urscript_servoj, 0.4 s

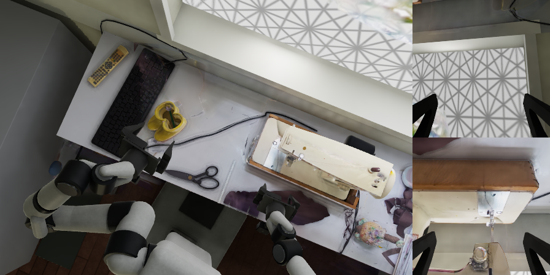R joints -85 68 -115 -128 -82 1 -37, 326 -151 188, 57 8 -82, -14 99 0, 88. L joints 44 71 122 -142 15 -68 -78, 275 245 449, 78 -1 -62, 1 100 0, 89. Camera 266 96 1349, 8 4 -100, 52 -85 1
servoj([-1.4753, 1.1843, -2.0134, -2.2326, -1.4343, 0.0148, -0.6489]) # right
rq_move(4) # right
servoj([0.7671, 1.2434, 2.1286, -2.4844, 0.2627, -1.1908, -1.3602]) # left
rq_move(2) # left

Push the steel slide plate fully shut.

servoj([-1.4738, 1.1884, -2.0118, -2.2307, -1.4360, 0.0084, -0.6532]) # right
rq_move(0) # right
